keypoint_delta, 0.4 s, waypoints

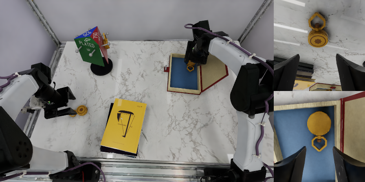R 262 642 521, 12 86 49, 97 0 -23, 52. L -324 628 277, 0 100 1, -26 -1 97, 72. Camera 704, -4 87 48, 100 5 0

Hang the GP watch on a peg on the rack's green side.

R500500500504500499496500501 L508517505499498507500500498
